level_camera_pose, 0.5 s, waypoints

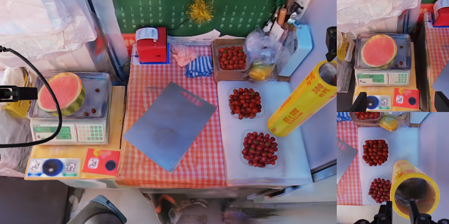R 412 499 390, 0 100 2, 100 0 2, 26. L -363 532 300, 0 87 49, 100 -1 1, 88. Camera 955, 0 90 43, 100 0 0
R603625347500600502600500502026 L409633325500587549600499501088

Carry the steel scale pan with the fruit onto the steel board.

R576643380499599511600501501025
